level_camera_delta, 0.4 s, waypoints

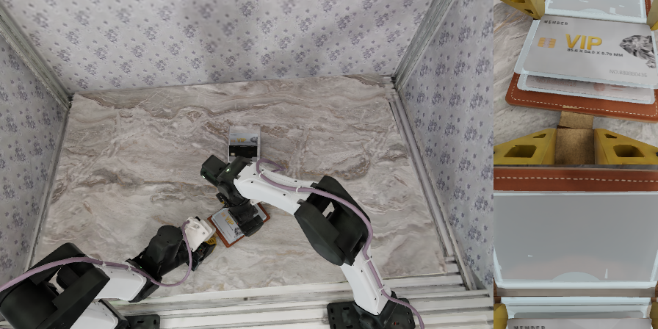R -36 888 311, -2 100 -4, 58 -2 -81, 84. L -120 898 254, 58 61 54, 68 -1 -73, 20. Camera 913, -2 88 47, 100 2 0

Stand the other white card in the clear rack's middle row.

R504496500500500501494 L500500500500500500497
